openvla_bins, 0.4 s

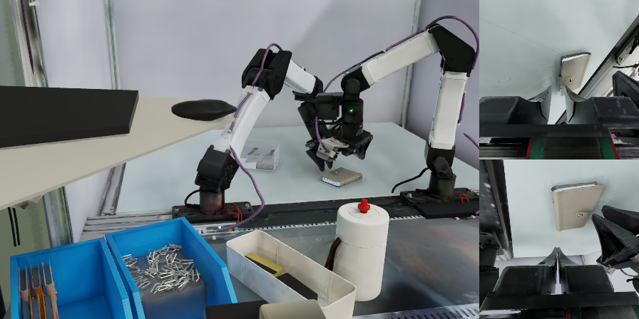R 348 -9 1333, 13 82 56, -61 -38 69, 0. L 266 17 1411, 45 89 3, 58 -26 -77, 25. Camera 534, 0 -94 -35

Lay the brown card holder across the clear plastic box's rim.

174 122 132 129 127 128 0 133 126 117 145 121 153 145
